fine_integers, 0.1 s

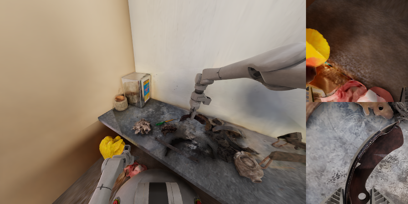R 607 -303 90, 0 0 -100, -99 16 0, 36. L 435 217 -237, 50 -2 -87, -1 -100 2, 119. Base. Camera 43 24 604, 84 0 -54, 0 -100 0
60673,-30334,9036,-20276,23921,-4,3593,43522,21671,-23723,30158,-8,8055,11867,0,0,0

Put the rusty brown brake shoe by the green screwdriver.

60534,-30197,7863,-20566,23712,27,0,43528,21675,-23698,30155,-7,8070,11867,-10,-9,-5
